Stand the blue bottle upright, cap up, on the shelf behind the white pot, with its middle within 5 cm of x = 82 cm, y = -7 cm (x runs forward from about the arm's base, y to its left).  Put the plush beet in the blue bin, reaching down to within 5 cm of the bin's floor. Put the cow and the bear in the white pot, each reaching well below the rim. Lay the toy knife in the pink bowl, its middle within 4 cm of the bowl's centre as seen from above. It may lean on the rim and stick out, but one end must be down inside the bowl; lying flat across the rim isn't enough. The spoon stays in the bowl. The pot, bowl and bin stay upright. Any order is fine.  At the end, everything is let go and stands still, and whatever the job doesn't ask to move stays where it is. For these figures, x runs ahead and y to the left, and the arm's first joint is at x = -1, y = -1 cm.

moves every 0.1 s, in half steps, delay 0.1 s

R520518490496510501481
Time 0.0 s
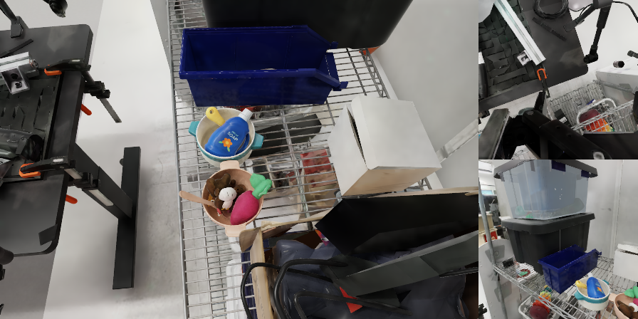C563 R391534388480596520523485596088e291468339

R543536479493520504481
R562550470490530504484
R575562464487534507495
R581566461484536506500
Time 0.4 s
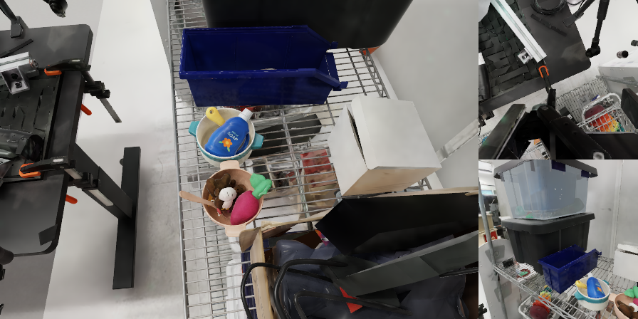C563 R395538386480596520531487594069e294467340

R579564462484536506500
R579564462484536506500
R581562464483538505500
R579558465483536505500
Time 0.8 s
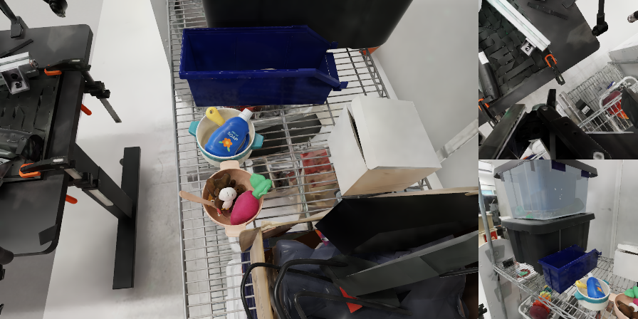C563 R405548381481596518548493588069e303464343

R581556464483536505500
R582554465483536505500
R584552467486536505500
R586554467486536505500
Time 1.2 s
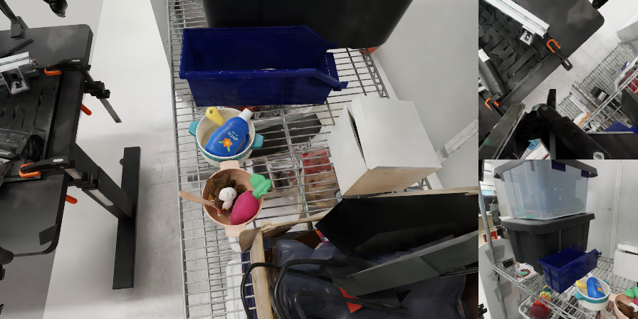C563 R415557376482597515562499578069e313462344

R588556466486538505500
R586556467486536505500
R586558467486536505500
R586558467486536505500
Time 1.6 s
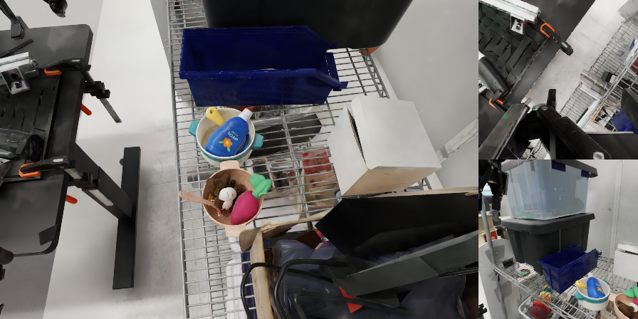C563 R425565371483598513575505566069e324461345

R586556467486536505500
R586558467484536504500
R589558467486538502500
R588558468486536502500
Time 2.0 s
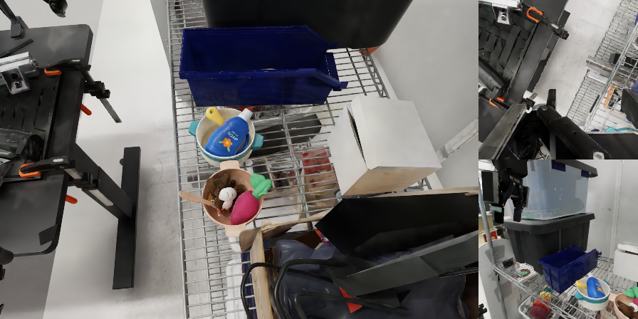C563 R435574366483598510586510551069e337463344

R588560468487536504500
R589560467487538504500
R588560466489538502500
R589560464489538502500
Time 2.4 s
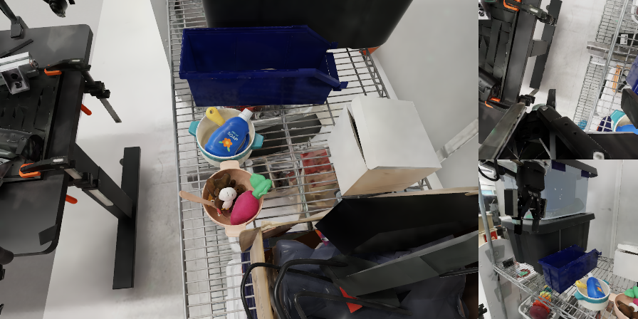C563 R445582362483598507593513534069e349465342

R589562461487538501500
R589560461487536501500
R589562461487536501500
R591564463487538501500
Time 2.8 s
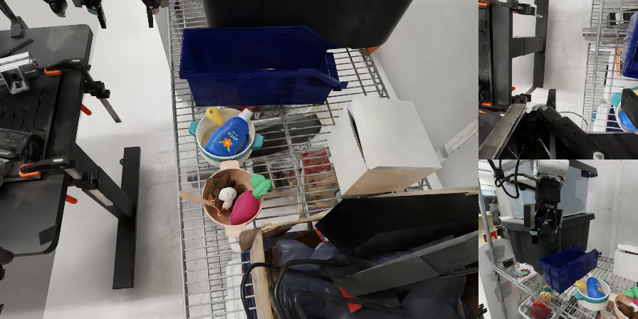C563 R455591356484599505598515516069e360470341

R589562464487536501500
R591564466486536499500
R592564467486538499500
R591562469486536499500
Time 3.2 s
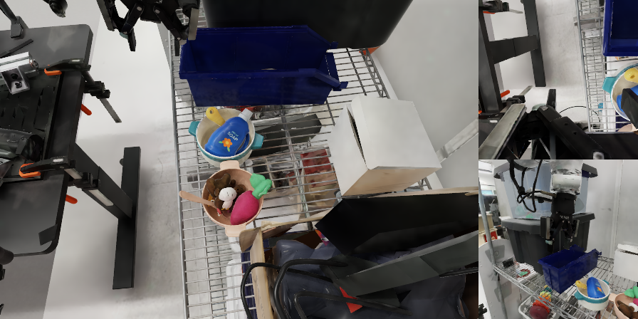C563 R466599351484599503599516498069e371477339

R591564466486536499500
R594564463486536499500
R592564464486536499500
R594566463485536498500
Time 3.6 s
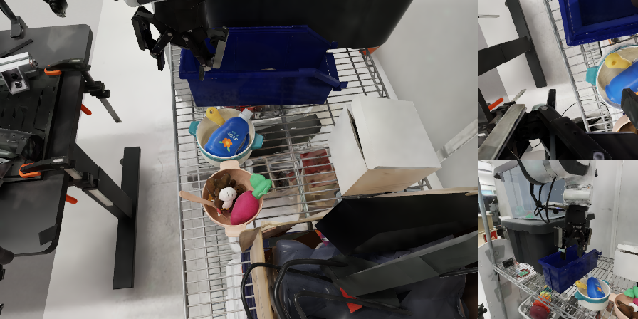C563 R476608346485599501597515479069e381485339

R591566463485536498500
R585560465486534499500
R568546473489526500500
R560538477489522500500
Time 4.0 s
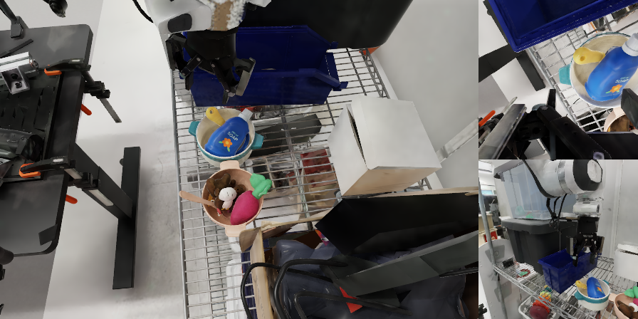C563 R486617342486599498592512462069e389495340

R550530481490520501500
R546524482490518501500
R539522483491516502500
R532518484493514504500
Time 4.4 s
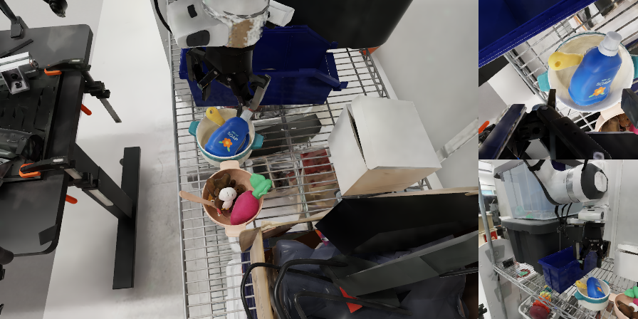C563 R493621339488599497588509454069e394502340

R528516486494512503500
R525514488494512503500
R523512490494510503500
R522512491496510504500
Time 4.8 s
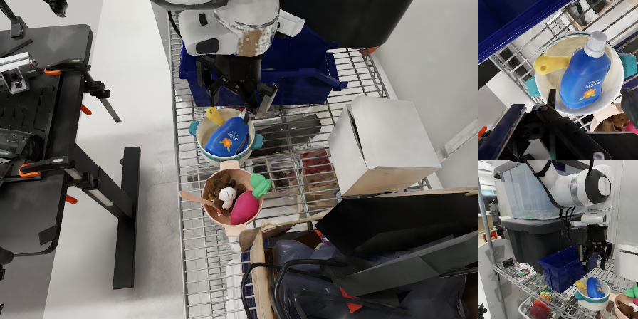C563 R496624337488599495585508449069e396507340

R520510492496510504500
R514508495496508504500
R510504496497506503500
R506502497497504503500
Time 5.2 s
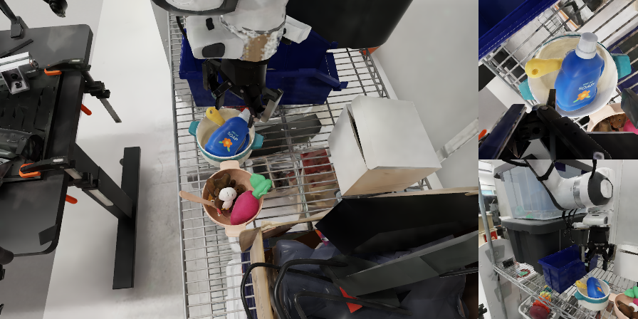C563 R498626337488599495584508446069e397509340

R504500499
R504498499
R504500499
hold
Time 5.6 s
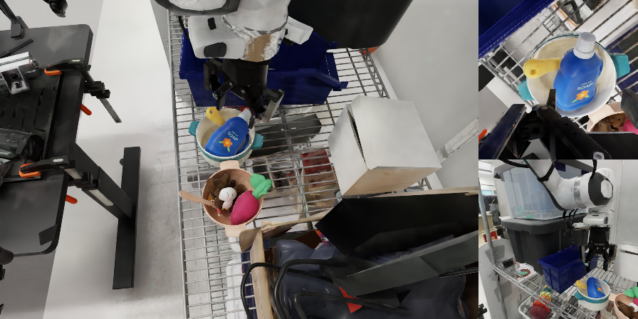C563 R499625336487599494584508446069e398510340

hold
hold
hold
hold
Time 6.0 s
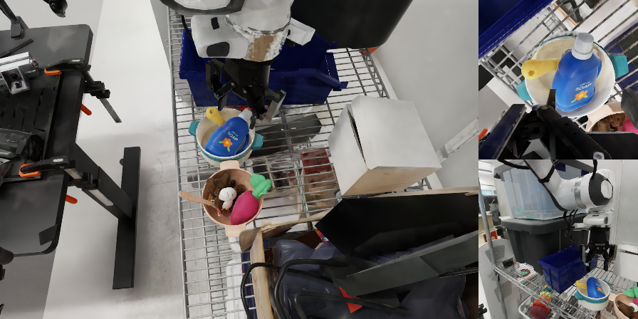C563 R499626336486599493583508445069e398511341

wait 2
R487526498
R476550495
R472562493
R476570492
R483564494
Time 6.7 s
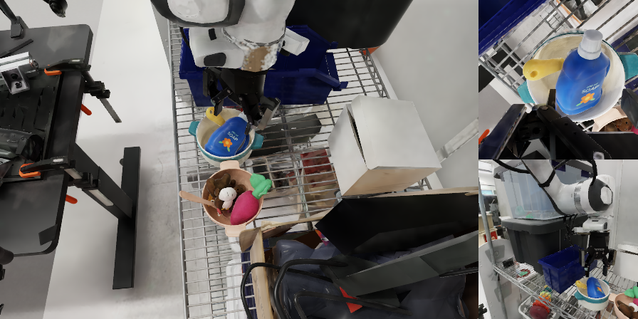C563 R496631336484599494583510445069e399513341

R490556495
R494546497
R496536498
R497530500
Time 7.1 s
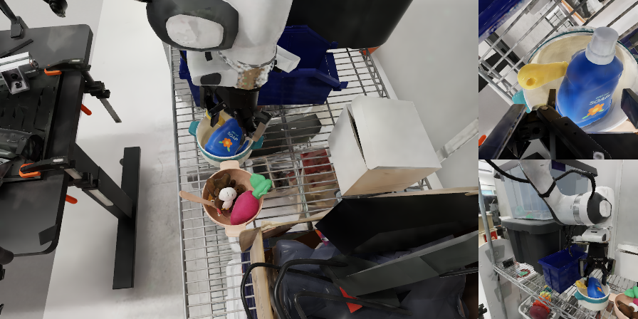C563 R494639335484598494583510444069e400516341

R497526500
R499524499
R499524499
R499524499
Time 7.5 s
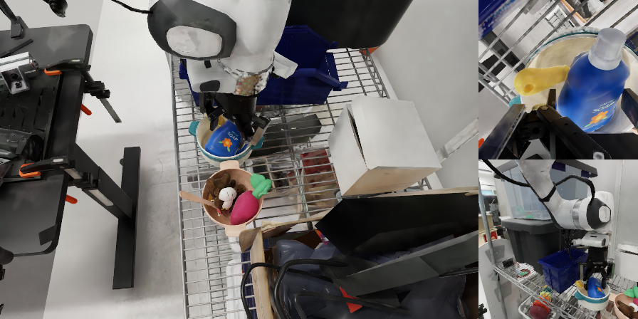C563 R494643335484598494583510444069e401517341

R499520499
R500514500
R500508500
R501506501
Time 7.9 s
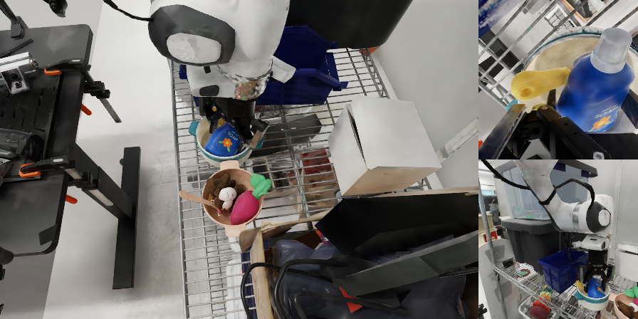C563 R493645335484598494583510444069e401518341

R501504501
hold
hold
R496496498
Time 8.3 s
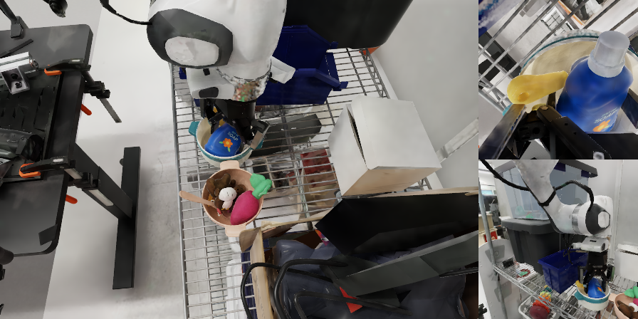C563 R494646335486599494583508445069e401518341

R496494498
R496492498
R497492500
R497494500
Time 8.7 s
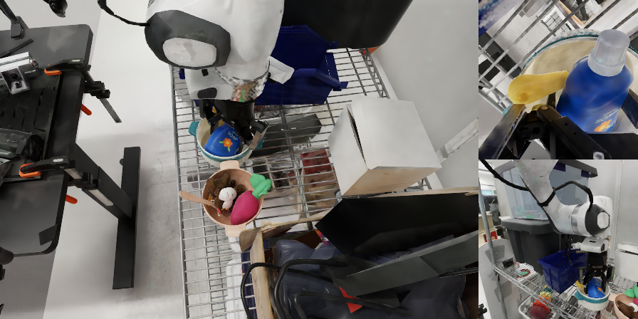C563 R494646335487599494583508445069e401518341

hold
hold
hold
hold
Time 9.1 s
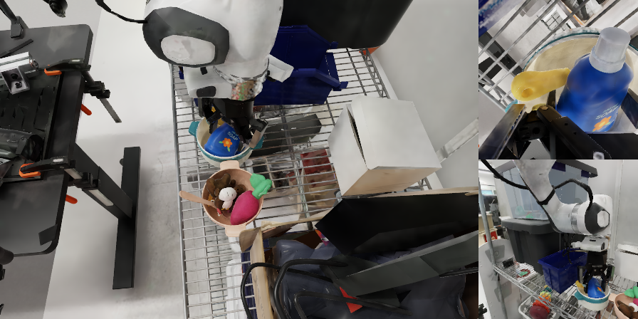C563 R493645335486599494583508445069e400517341

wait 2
R503502500500500500460
R503502500500500500460
R503502500500500500460
R501502501500500500460
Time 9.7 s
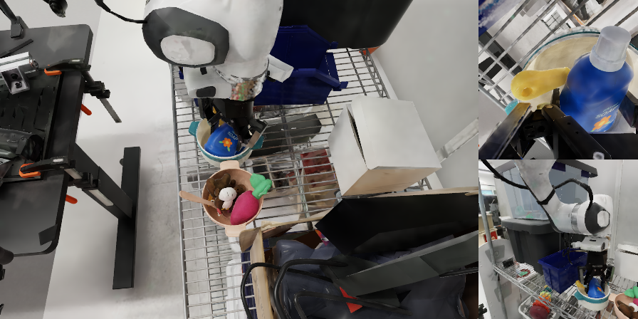C563 R493645335487599494583508445062e400516340

R498468507513500491460
R497432514525500480460
R495396515535500470490
R490368512540500466490
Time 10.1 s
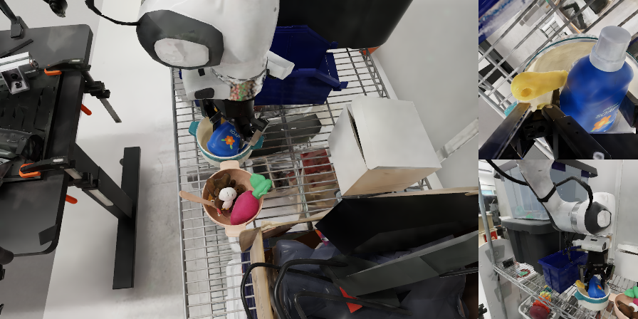C563 R495642336492600500584507446062e399513338

R490360512540502464490
R491364514538506462490
R505402514527516464490
R521438514518528467490
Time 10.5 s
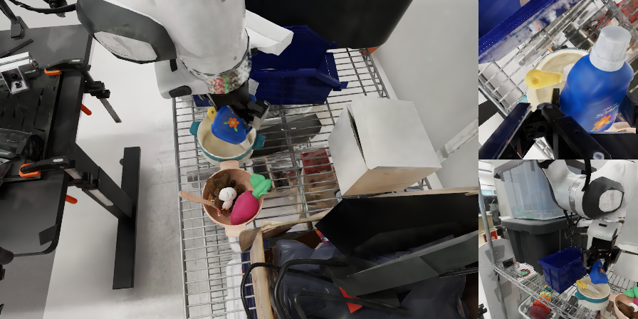C563 R499623337512597521583502444062e391499330

R536476516510536469490
R550500519508542471490
R560514518507546472490
R569520516510550472490
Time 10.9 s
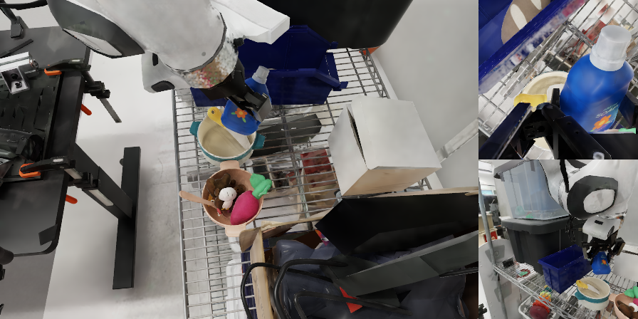C563 R505618337532592523572492431062e388495328

R576528515513550472490
R579534515514550471490
R584542512517548471490
R592546511520548468490
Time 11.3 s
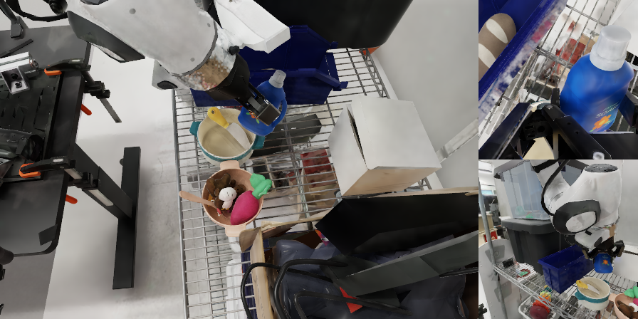C563 R513621338550585517552486416062e391500329

R593548510523544468490
R589546505522540471490
R581540499522534474490
R565528497518524481490
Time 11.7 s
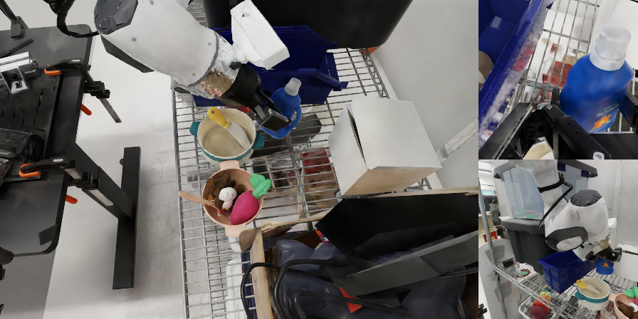C563 R522627340564576512534487407062e397512326

R558520498516520482490
R552514501512518484490
R551510505512516484490
R548510508511514485490
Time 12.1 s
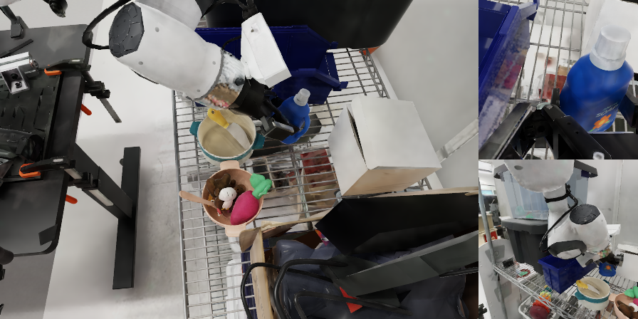C563 R527630339570571510524491403062e400522323

R543510509511512485490
R541510506509512486490
R539510505509512486490
R537508504509510486490
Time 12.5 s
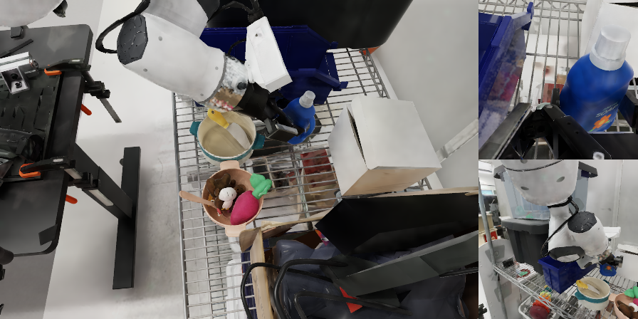C563 R531632339573567509519493402062e401528322

R532504506507508490490
R525502504506506492490
R522498504505504493490
R522496507505504493490
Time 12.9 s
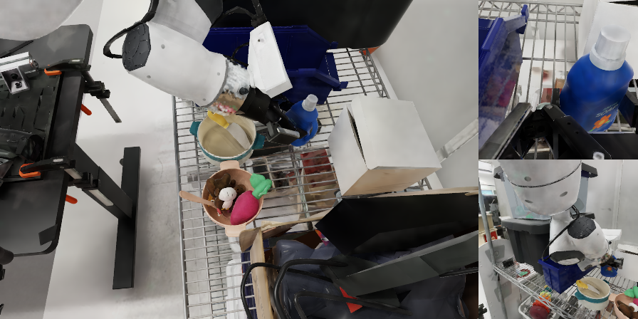C563 R532634339575566508516494401062e402532321

R519496509505504493490
R514498506503502494490
R508502503
R506502500
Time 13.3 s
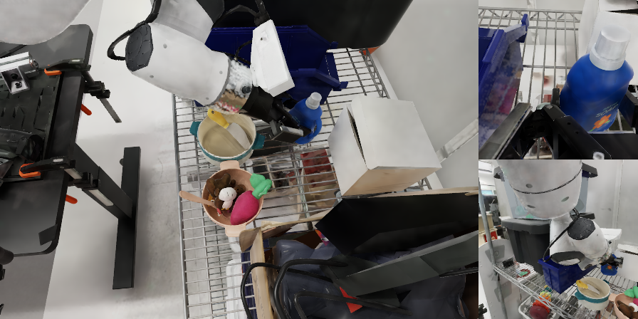C563 R534633340577564508515495401062e402534321

hold
hold
hold
R497498503
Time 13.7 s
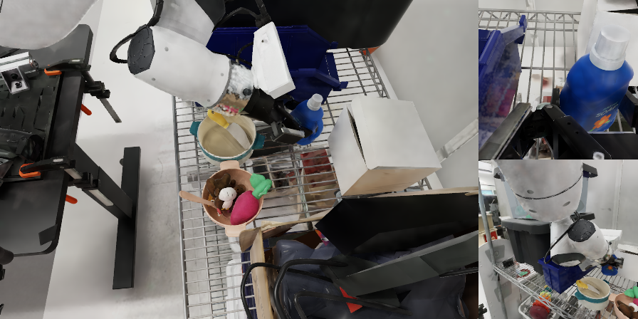C563 R535633339577563508514495401062e402535321

R497498503
R496500501
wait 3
R499514499501502501490
R501526499503504500490
R503534497
R506538495504506499490
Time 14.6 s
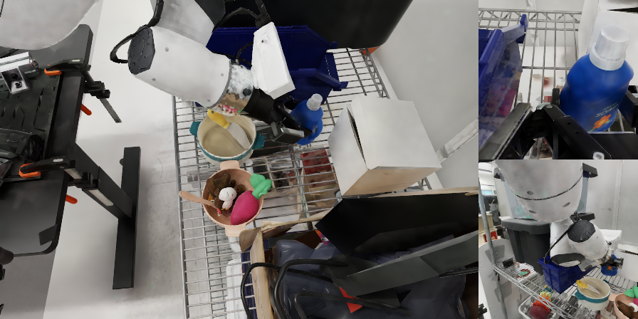C563 R535634340577563508514496401062e402536321

R510532493503506497490
R513526493503506497490
R513522493502506496490
R513518496502504496490
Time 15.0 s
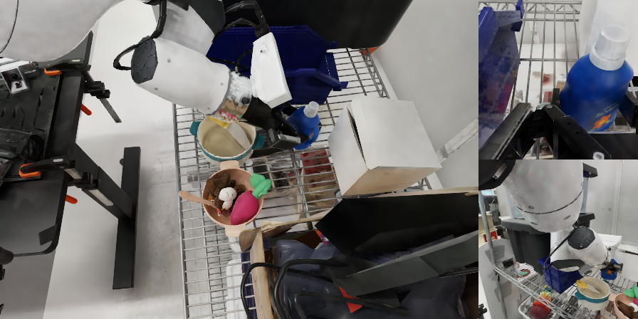C563 R534639339577564508513497401062e402539321

R511516498
R511516498
R510512496
R510508496
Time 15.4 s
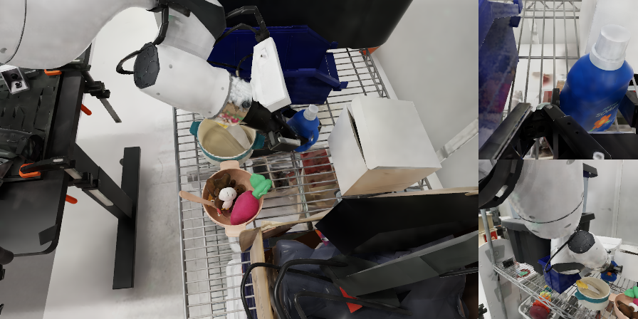C563 R535641339577563508513497401062e402542321

R510504496
R509502498
R509502498
R507502499
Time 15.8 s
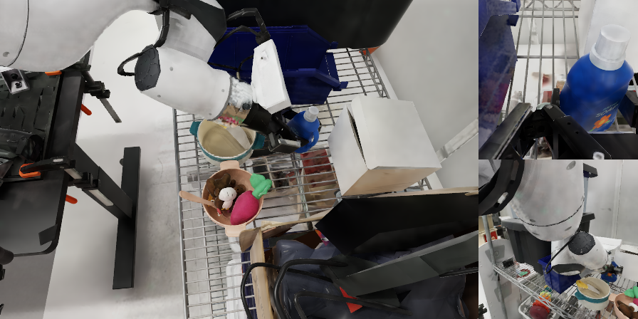C563 R535642339577563508513497401062e402543321

R507502499
R504502499
hold
hold
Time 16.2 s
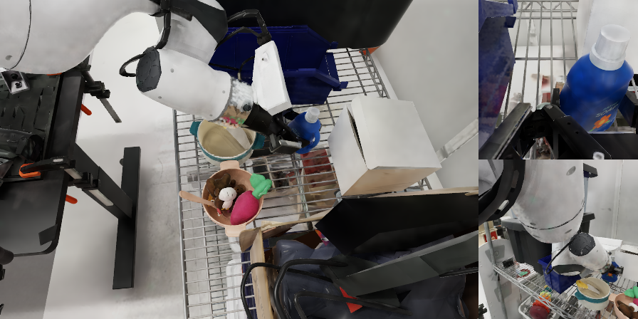C563 R536642339578562508512498401062e402544322

hold
R501498504
hold
hold
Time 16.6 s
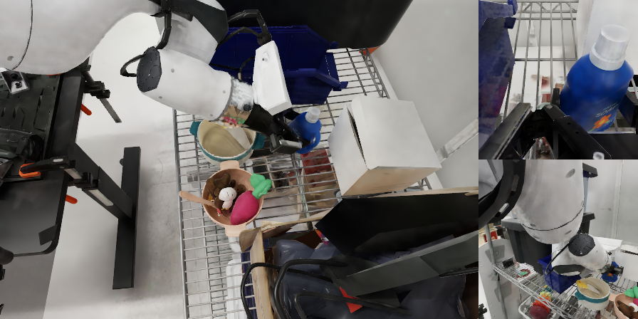C563 R536642339578562508511498401062e402545322

hold
hold
hold
R497500497500500500515
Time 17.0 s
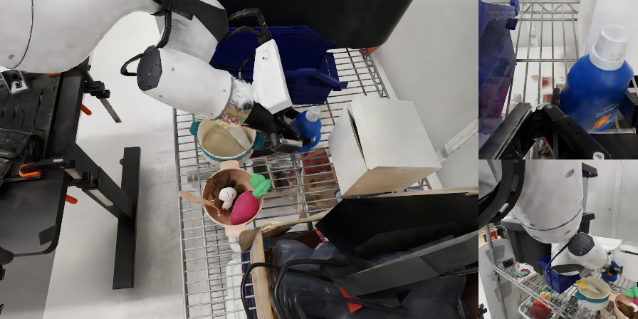C563 R536642339578562508512498401062e403545322

R497500497500500500515
R497500497500500500515
R497502497500500500509
R475474496500500511500
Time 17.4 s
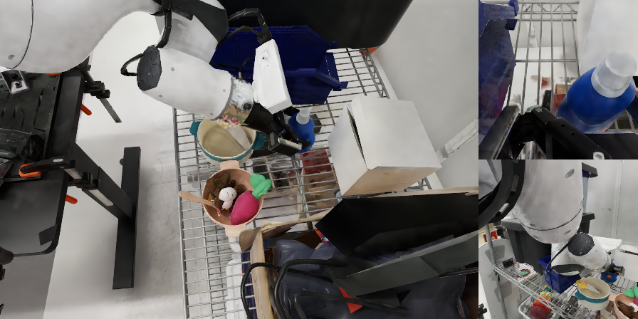C563 R536642339578562507511497401077e403544322

R451446494498500521500
R434424482493494534500
R423406475487486542500
R427408459482480546500
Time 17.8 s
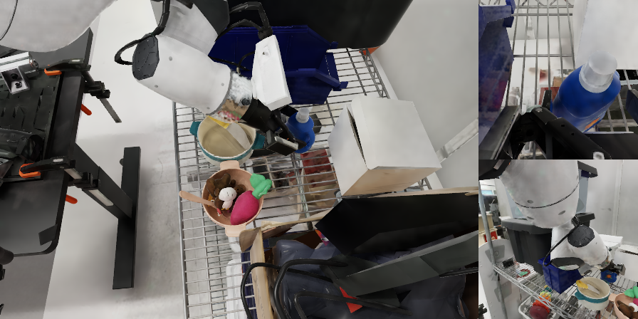C563 R533638338574568506511497401077e402535326

R427418442481478547500
R428438430481478547500
R428458425481478547500
R431476425482476549500
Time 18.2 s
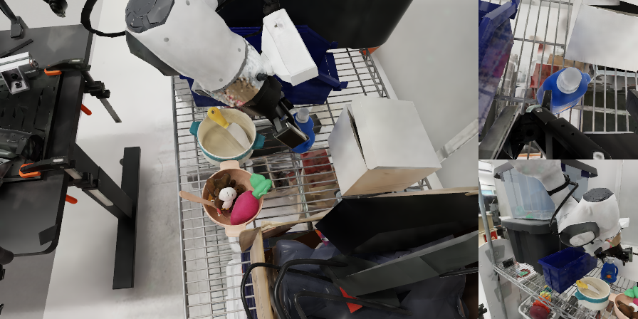C563 R529626331558581506526489404077e399514338

R434486425484474547500
R439490428487474548500
R449488430488474546500
R456488432490472545500
